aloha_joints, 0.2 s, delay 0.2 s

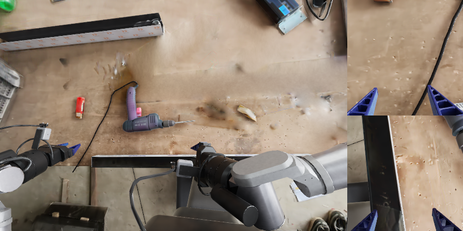R joints -82 -51 75 -144 -62 60 -58, 193 48 100, 4 57 -82, 100 -8 -1, 63. L joints 43 70 43 -104 86 70 105, 220 563 66, 31 -1 -95, -4 -100 -1, 59. Camera 305 4 703, 6 18 -98, 1 -98 -18
[0.743, 1.227, 0.755, -1.812, 1.505, 1.230, 1.834, 0.57, -1.428, -0.895, 1.304, -2.520, -1.074, 1.043, -1.016, 0.61]

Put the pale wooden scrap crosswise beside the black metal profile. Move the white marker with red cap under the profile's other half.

[0.663, 1.282, 0.686, -1.745, 1.520, 1.206, 1.829, 0.58, -1.428, -0.895, 1.304, -2.520, -1.074, 1.043, -1.016, 0.60]
